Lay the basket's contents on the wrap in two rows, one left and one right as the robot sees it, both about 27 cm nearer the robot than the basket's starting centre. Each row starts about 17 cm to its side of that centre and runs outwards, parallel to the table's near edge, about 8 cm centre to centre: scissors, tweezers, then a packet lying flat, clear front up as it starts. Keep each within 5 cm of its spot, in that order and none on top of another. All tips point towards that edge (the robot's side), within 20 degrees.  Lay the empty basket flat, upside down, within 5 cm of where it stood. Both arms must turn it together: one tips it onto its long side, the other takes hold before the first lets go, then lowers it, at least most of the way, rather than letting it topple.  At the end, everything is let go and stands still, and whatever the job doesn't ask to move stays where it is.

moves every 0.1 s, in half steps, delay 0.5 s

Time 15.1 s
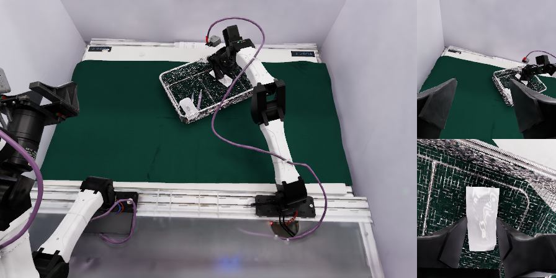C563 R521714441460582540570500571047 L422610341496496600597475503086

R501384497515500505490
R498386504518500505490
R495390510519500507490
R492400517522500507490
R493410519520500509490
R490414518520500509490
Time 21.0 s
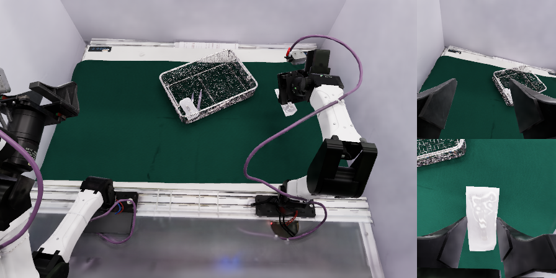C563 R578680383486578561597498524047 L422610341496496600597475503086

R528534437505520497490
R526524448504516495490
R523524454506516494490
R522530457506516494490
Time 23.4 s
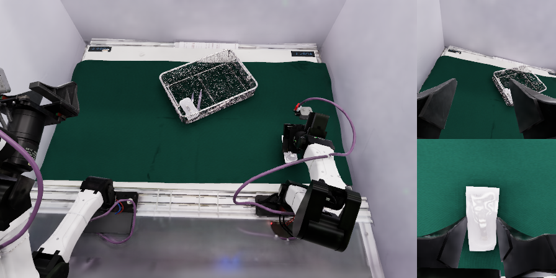C563 R586713352500582558600501499047 L422610341496496600597475503086

R510496501
R510496501
R508496502
R506496501
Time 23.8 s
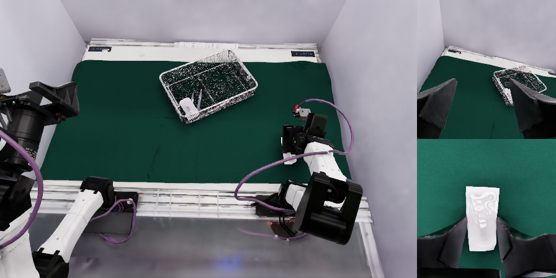C563 R586715351499583556600502499047 L422610341496496600597475503086

R504496502
R502496503
R499496503
R499496503
R499496503
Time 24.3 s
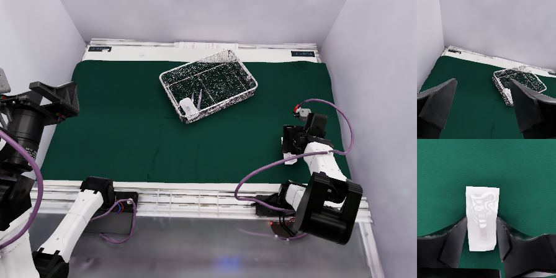C563 R587715351500583555600501498047 L422610341496496600597475503086

R499496503
R499496503
hold
hold
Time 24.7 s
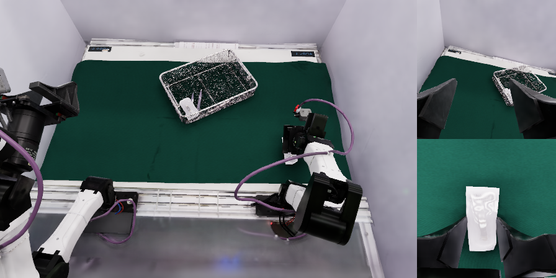C563 R587715351501583556600500498047 L422610341496496600597475503086

hold
hold
hold
R501498502500500500519
R501498502500500500519
R500498500500500500517
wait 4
R499476498506500498500 L512500526488504496493
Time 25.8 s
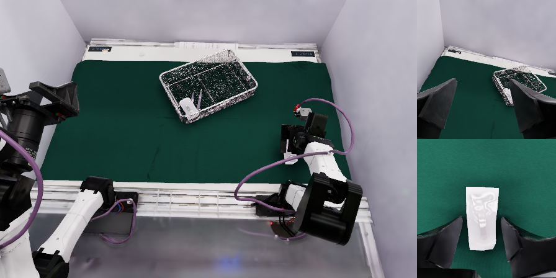C563 R587715352501583556600500498064 L422610341496496600597475503086

R499450498512500497500 L524502551476508489493
R500422500518500495500 L536504570467510486486
R500410500520500494500 L544514579461510485491
R498412494516500495500 L546522570461510485494
R496448486 L528514539474504489500
R496452486504500500500 L524512537476500489491
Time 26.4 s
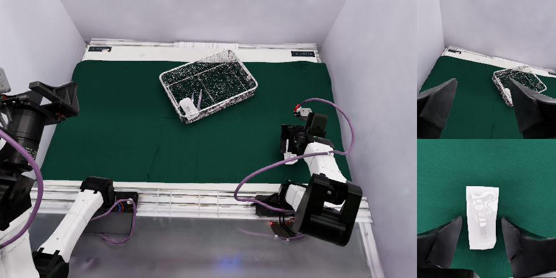C563 R587713352502582557600500498064 L422609342497497600597475503083

R496454486504500500500 L532514541474500489491
R495444489508500497500 L540514550471502488493
R497456495506500498500 L547526562466502488491
R498480497 L547538562463500491491
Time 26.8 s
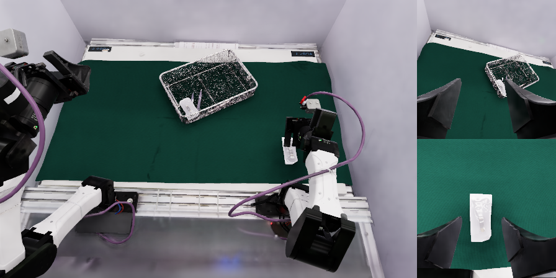C563 R588697354506572569600495497064 L429611355504516599595470501072

R498506494 L553538556463500491493
R498512494 L537520531476498492500
R499508498 L535522528478496493491
R498506501 L536530527475496495491
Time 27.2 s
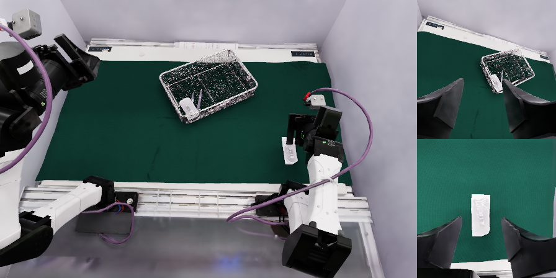C563 R588688352507568573600493497064 L435613363507528596594466503062

R499506503 L546526534475496495493
R499504503 L538522530479496497500
L539538527476496499491
L540540522476494499491
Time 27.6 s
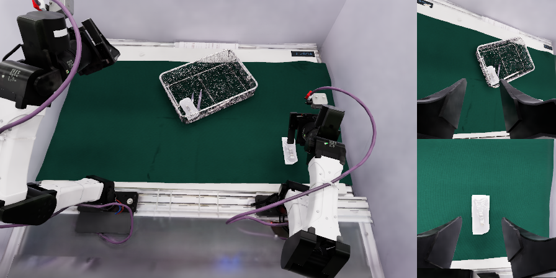C563 R588686352507568573600493497064 L443620375510546588593464509053

L550538529476494499494
L539532523480494499500
L537542521478494502492
L537544517478494502492
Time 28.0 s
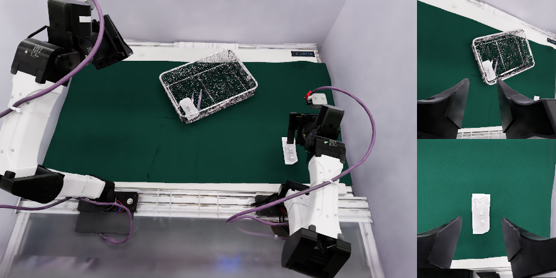C563 R588687352507569572600494497064 L450626382511556582592464513045

L549544521478494502494
L539538515481494503500
L536546512479492504492
L537548509480492506492
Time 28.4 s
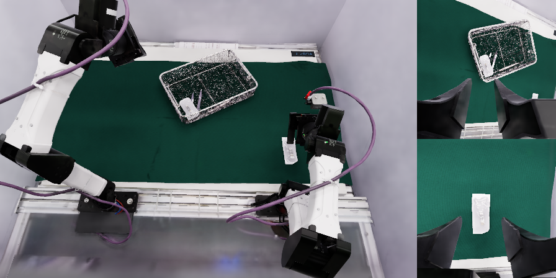C563 R588687352507569572600494497064 L458633387511566574592465518037

L545552511478492507494
L538544507483494506500
L535554503479492509492
L532556498480492510492
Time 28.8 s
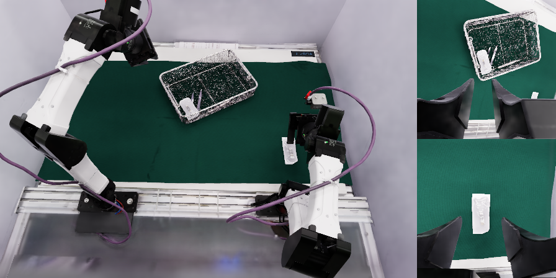C563 R588687352507569572600494497064 L465641392510574567592468522029

L542558502480492510494
L532548498482494509500
L530554495482492512494
L528556491482492512494
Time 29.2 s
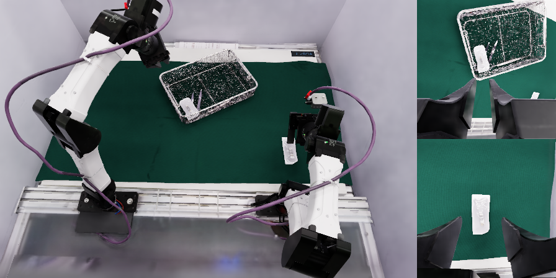C563 R588687352507569572600493497064 L473649395508581559592472526021

L535564492482492512500
L528554489484494513500
L525560486484492515492
L519556485484492515492
